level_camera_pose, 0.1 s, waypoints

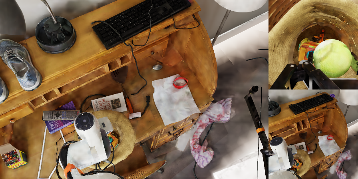R -175 1218 271, 0 100 0, -95 0 32, 62. Camera 1403, 0 91 40, 100 0 0
R456804318500600500405500532062

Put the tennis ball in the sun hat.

R456811318500600500405501532022
